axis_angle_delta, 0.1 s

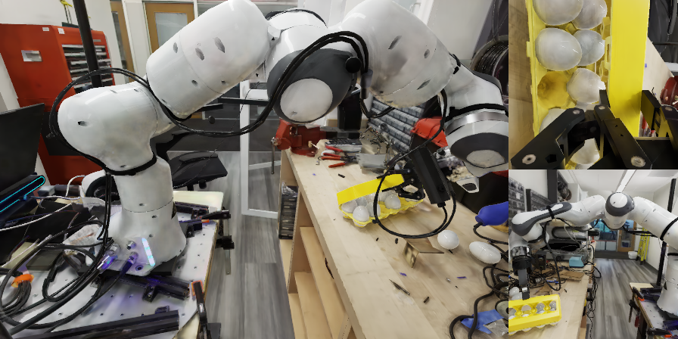R 637 155 114, -43 63 -65, -29 59 76, 37. Camera 220 -484 467, 3 90 -44, 100 -3 2

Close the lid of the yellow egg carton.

position: 0.7 -0.2 -0.4; rotation: 0.23 -0.54 -0.81 0.2; gripper: 2.4
